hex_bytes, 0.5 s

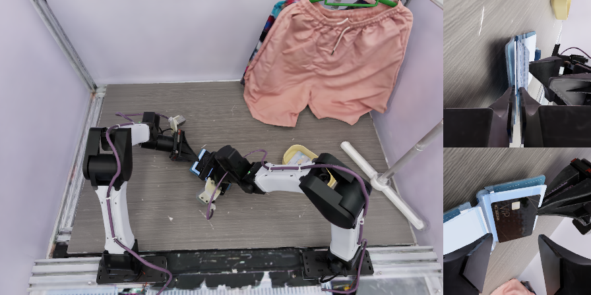R -49 856 418, -64 69 34, -62 -73 30, 58. L -106 870 452, 92 38 2, 38 -92 -14, 5. Camera 904, -1 87 49, 100 1 0

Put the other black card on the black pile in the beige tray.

7F97FC8087F98018045BD8008008007FE80580BFFF
